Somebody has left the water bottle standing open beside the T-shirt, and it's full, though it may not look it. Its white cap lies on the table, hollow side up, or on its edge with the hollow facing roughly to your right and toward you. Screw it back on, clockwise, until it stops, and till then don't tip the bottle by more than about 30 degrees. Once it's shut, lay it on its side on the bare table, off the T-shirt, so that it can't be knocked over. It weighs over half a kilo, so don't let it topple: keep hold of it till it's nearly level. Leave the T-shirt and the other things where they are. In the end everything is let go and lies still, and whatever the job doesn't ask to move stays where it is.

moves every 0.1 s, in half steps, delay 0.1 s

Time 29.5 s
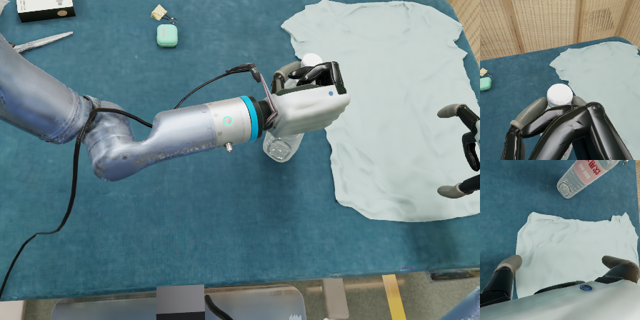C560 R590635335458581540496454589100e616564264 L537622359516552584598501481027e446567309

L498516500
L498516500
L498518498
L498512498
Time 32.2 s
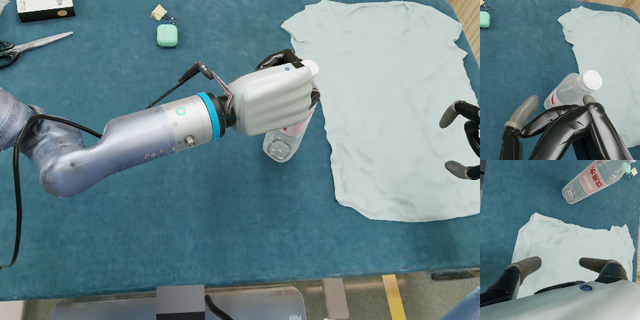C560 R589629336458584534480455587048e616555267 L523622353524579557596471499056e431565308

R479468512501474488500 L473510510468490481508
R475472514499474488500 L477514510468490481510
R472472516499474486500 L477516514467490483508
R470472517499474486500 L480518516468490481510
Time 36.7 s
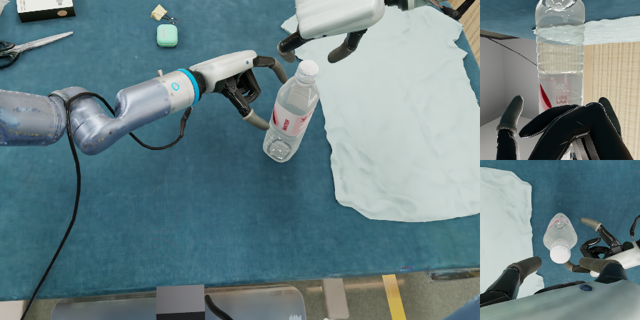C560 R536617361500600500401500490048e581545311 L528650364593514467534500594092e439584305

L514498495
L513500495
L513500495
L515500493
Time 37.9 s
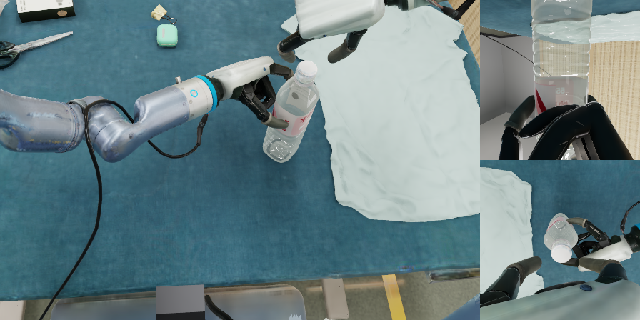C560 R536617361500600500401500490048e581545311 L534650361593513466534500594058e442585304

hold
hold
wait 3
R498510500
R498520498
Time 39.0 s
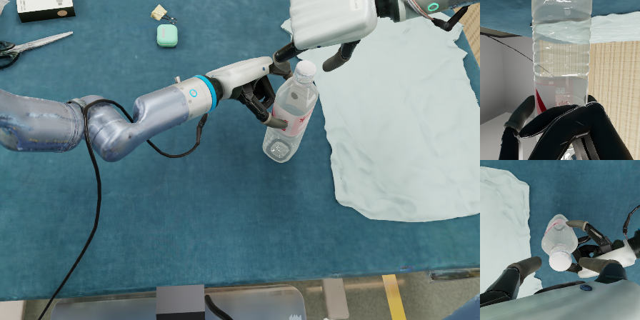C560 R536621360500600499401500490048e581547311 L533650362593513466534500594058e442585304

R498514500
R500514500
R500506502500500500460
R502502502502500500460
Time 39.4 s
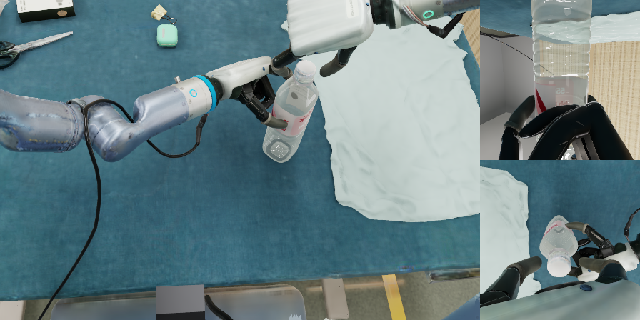C560 R535623360500600499401500489038e581548312 L533650362593513466534500594058e442585304

R500500502500500500477
R500500502500502500477
R500500502502500500477
R500502500
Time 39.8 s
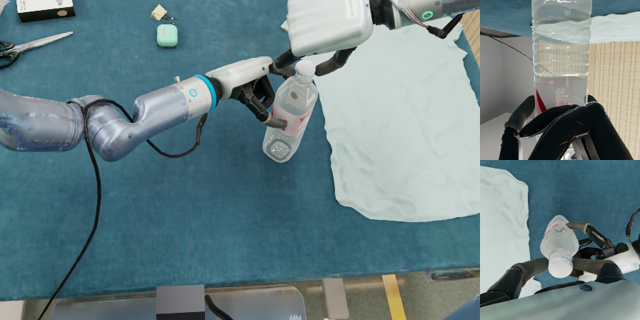C560 R535624360500600500401500490028e581549312 L533650362593513466534500594058e442585304

R500508500
R500512500
R500516500
R502514500
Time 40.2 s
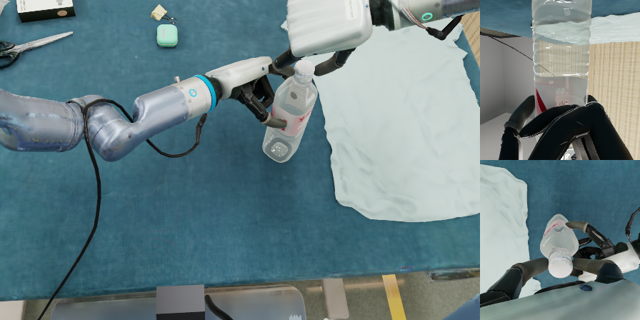C560 R535624361499600501401499489028e581549312 L533650362593514467534501594058e442585304

R502512498 L502496500
R504512498 L502496498
R504512498 L502496498
R504512498 L504496498
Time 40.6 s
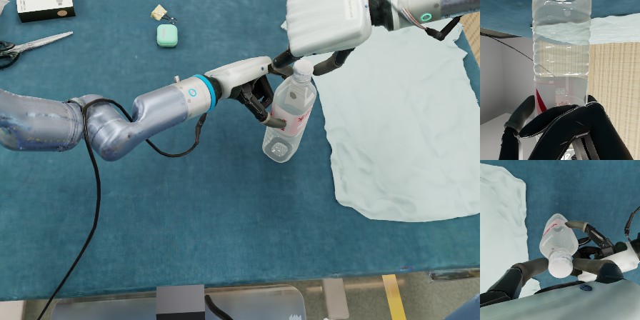C560 R535624361499600501401499489028e581550312 L533650362593514467534501594058e441585304

R504512498 L504498500
R504512498 L502498500
R504512498 L502498498
R504512496 L502498498
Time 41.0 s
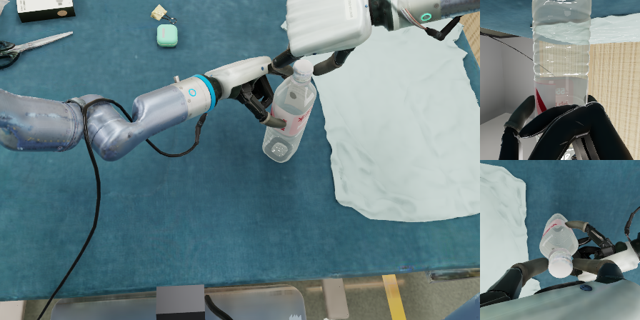C560 R535624361499600501401499489028e581550312 L533650362593514467534501594058e442585304

R504512496
R504512498
R504512498
R504512498
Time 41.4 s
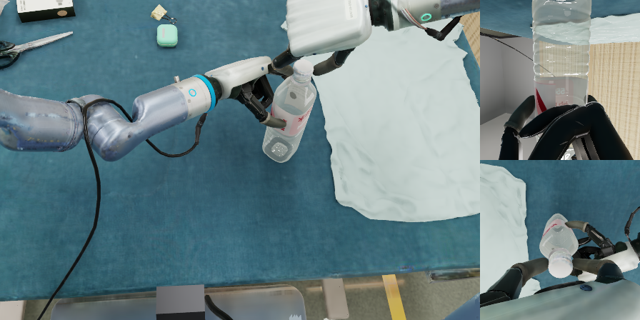C560 R535624361499600501401499489028e581549311 L533650362593514467534501594058e441585304

R504512496498516498490
R504512496498532498490
R506512497496540496490 L502498498
R506512497496540496490 L504498498
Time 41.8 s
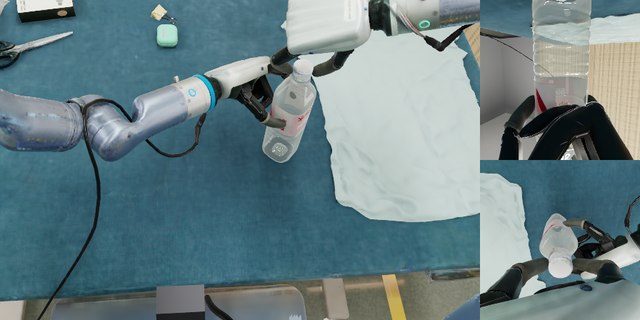C560 R535624361499600501400499503028e584542308 L533650362593514467534501594058e441585304

R506512497498540496490 L504498498
R506512497498540498490 L504498498
R506510497496540498490 L504498498
R508510497496540498490 L504498498
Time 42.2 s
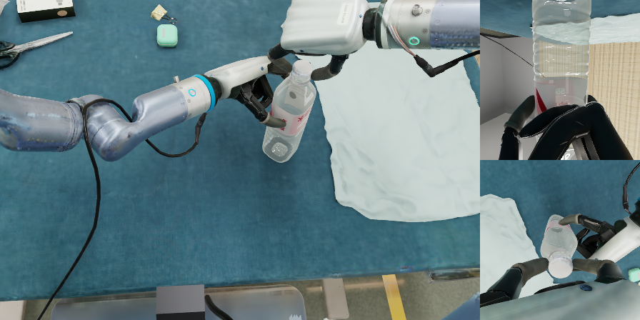C560 R534625361499600501406499533028e590533301 L533650362593514467533501594058e441585304

R506508497498540498490 L502498498
R506508497496542500490
R506506497494544501490
R506506497494544501490
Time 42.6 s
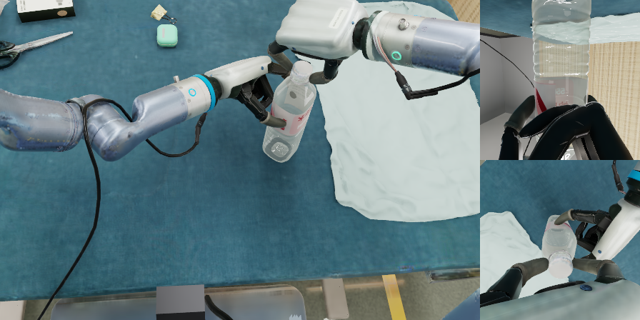C560 R534625361501600503417499556028e593531297 L533650362593513467533501594058e441585304

R507506495494544503490
R506504497494546503490
R506504497496548502490
R504504496496546502490
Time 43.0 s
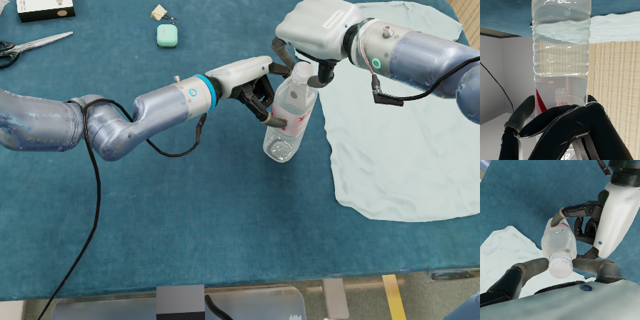C560 R535625361501600501436500577028e587529300 L533650362593513466534500594058e442585304

R504504498498542502490
R504504498498540500490
R504504498498540500490
R504504496498540500490
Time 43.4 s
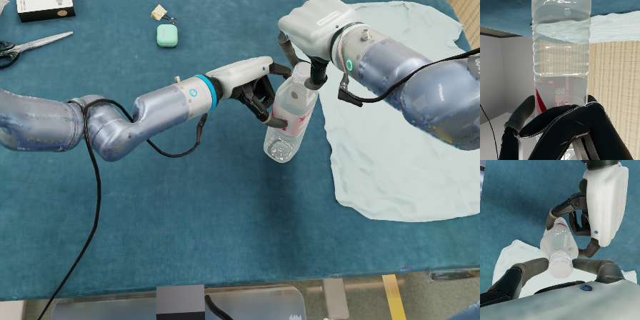C560 R535625361500600500458499591028e577528306 L533650362593513466534500594058e442585304

R504504496498540498490
R502504496498540498490
R502504496498538500490
R502504496500538500490
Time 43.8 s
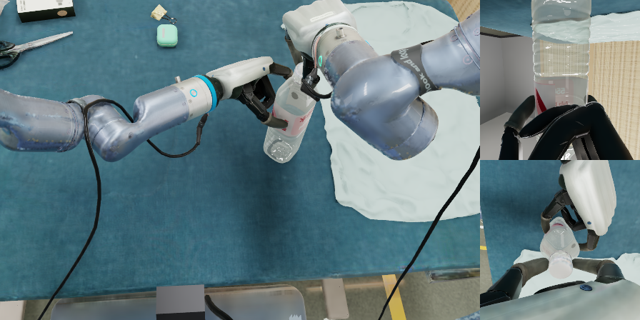C560 R535625361500600500484500599028e564530311 L533650361593513466534500594058e442585304

R502504496500540500490
R502504496498540500490
R502504496498538500490
R500504496498538500490
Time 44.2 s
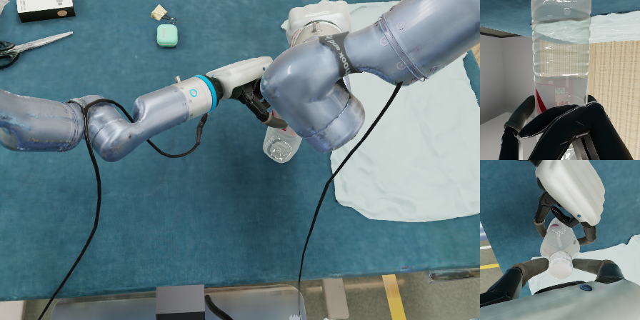C560 R535625361500600501511499599028e553533313 L533650361593513466534500594058e442585304

R500504496498538500490
R501504494498538500490
R501504494498524500490
R501504494498510500490
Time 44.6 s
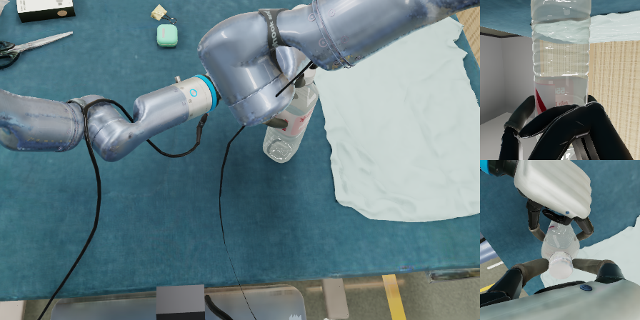C560 R535625361500600500537499593028e544537314 L533650361593513466534500594058e442585304

R502504496
R502504496
R502504496
R503504494
R500504496
R500502496
R500502496
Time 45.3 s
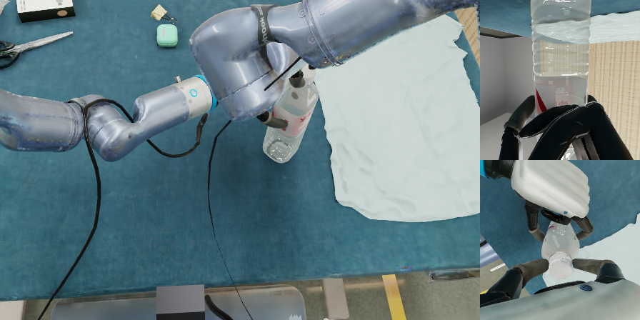C560 R535625361500600500538500593028e543537314 L533650361593513466534500594058e442585304

R500502496
R500502496
R500502496
R500502496
R500502496500500500508
hold
R500502498498498500523
R500502498498498500522
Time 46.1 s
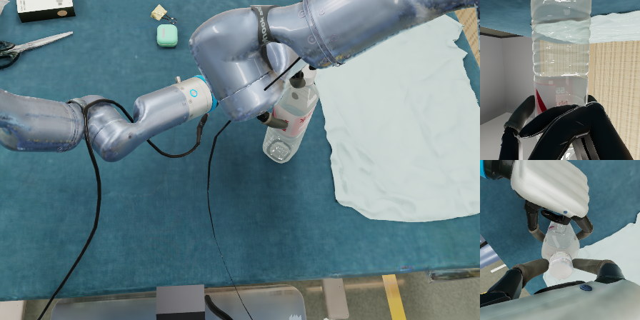C560 R535625361499600501538500592031e544537314 L534650361593513466534500594058e442585304

R500502498498498500511
R498496504502498500505
R498496504
R498496504
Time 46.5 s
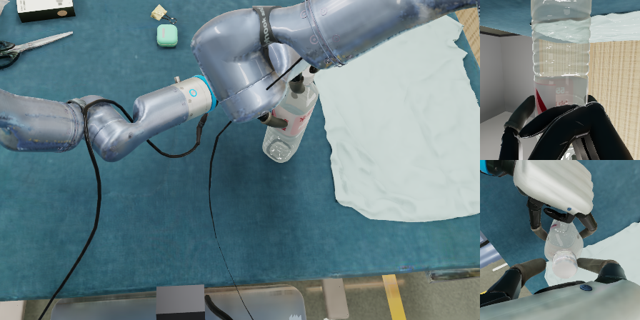C560 R535626360500600499538501592039e545537314 L533650362593513467534501594058e442585304

R499496506502470500500
R500496504502442500500
R502498504500434500500
R497496506500432500500
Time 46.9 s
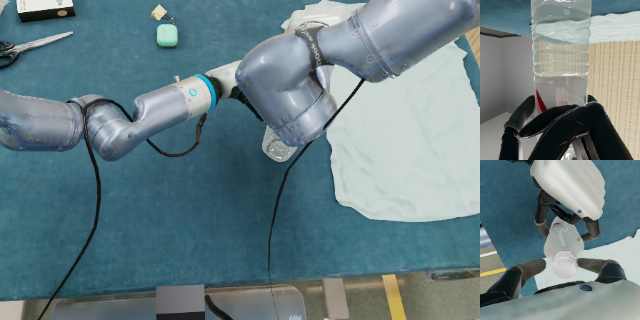C560 R535626360500600499512501599039e553534313 L533650362593513467534500594058e441585304

R499496506502432500500
R502496504502430502500
R502498502500430500495
R504498502500430498495
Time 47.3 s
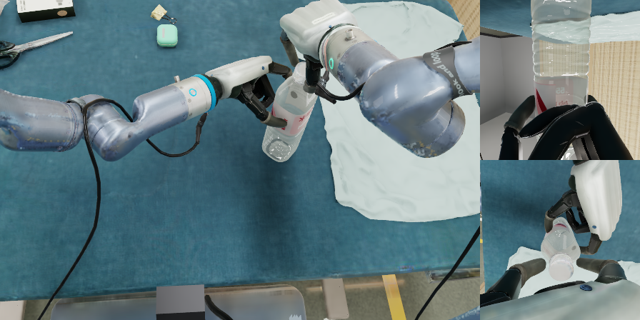C560 R535626361500600499458501591039e575529307 L533650362593513467534500594058e441585304

R504498502502458498495
R508500499502486498495
R496498500500498500495
R498498502500500500495
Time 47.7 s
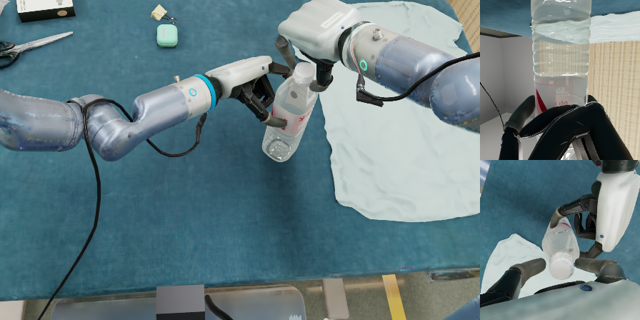C560 R535626361500600499443501582035e585528301 L533650362593513467534500594058e441585304

R498498502502500500495
R500498502502500500495
R498498500500500500495
R498500500500500500495
